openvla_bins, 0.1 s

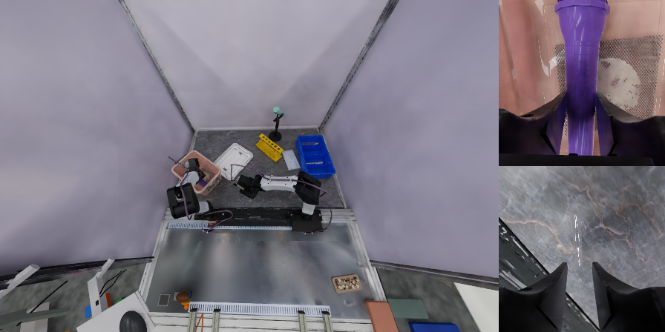R 13 195 930, -25 36 90, 48 -76 44, 31. L -369 93 1016, -41 11 91, 65 -67 37, 33. Camera 955, -4 -49 -87

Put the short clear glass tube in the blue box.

128 128 128 128 128 128 95 128 128 128 128 128 128 0
